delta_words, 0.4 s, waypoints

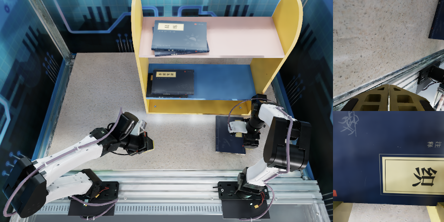R 360 932 400, 3 100 -3, 10 2 99, 75. L -69 845 317, 68 73 7, 73 -68 6, 0. Camera 945, -1 86 50, 100 1 0

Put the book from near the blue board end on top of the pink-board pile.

R left 62 down 8 away 23 tipaway 1 ccw 15 tipleft 1 open 1 L right 0 tipaway 0 open 1
